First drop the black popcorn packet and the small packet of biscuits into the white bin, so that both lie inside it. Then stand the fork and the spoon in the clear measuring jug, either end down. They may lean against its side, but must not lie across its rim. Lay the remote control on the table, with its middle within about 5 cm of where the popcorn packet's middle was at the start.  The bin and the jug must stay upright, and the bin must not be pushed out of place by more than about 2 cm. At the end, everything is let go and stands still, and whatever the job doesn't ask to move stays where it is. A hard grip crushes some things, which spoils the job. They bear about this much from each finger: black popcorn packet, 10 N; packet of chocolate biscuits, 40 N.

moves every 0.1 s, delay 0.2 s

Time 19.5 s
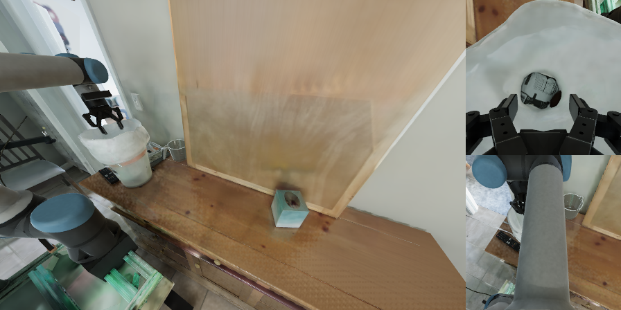C535 R362581403529594482450500414060

hold
R498493501500500499480
R497486502500500498480
R490474506498500497480
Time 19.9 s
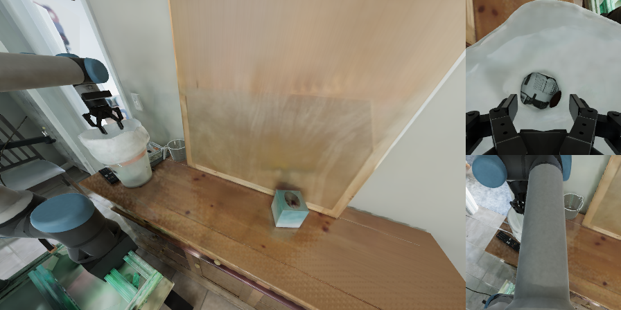C535 R362581403530594482449500414059

R484467509497500496495
R469467518495500495500
R459473524495501494500
R447492532494501493500
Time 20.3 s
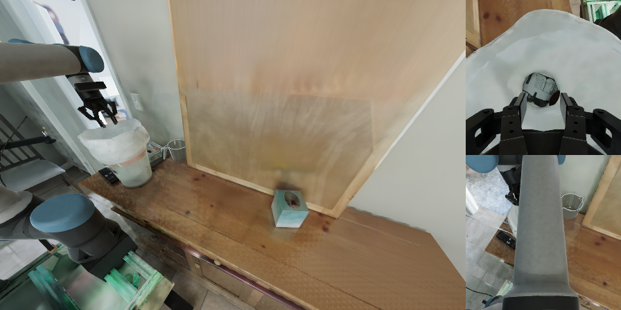C535 R357570406534592480449500414040

R444507535494501493500
R445532534493501493500
R449546532493502494500
R457561526494502493500
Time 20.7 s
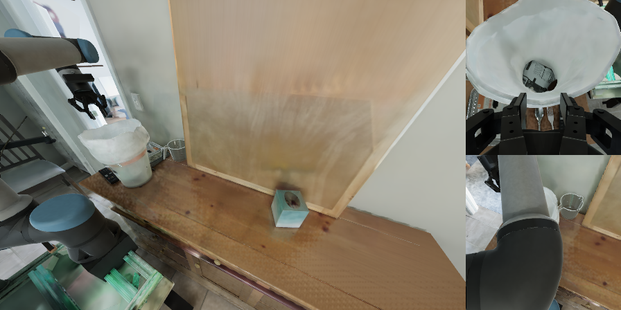C535 R337570418541587472448498414040

R461565524494501493500
R467569521495501493500
R468571521495501493500
R471571520496500492500
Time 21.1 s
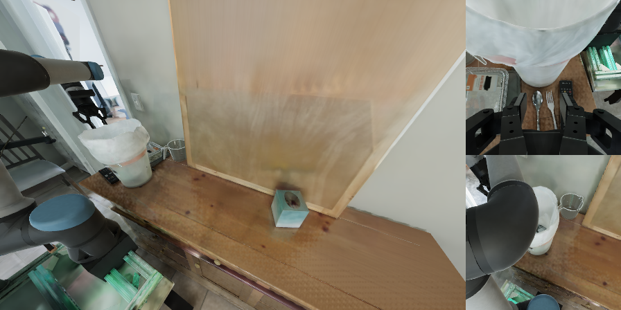C535 R324590426547581466447496416040

R472572520495499491500
R474572520496499490500
R475573520496499490500
R479564517497499491500
